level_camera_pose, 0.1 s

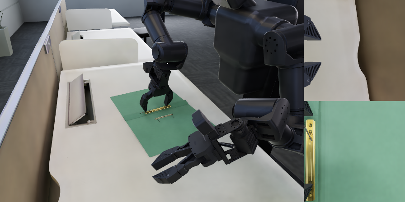R 16 596 925, -11 96 24, 90 0 44, 108. L 17 486 430, -82 56 -7, -6 3 100, 40. Camera 609, 0 51 86, 100 0 0
R504649481489596524590500544108 L504621358418556493494503600040

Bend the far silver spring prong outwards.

R507649482490597520590500544108 L504621358418556493494503600030
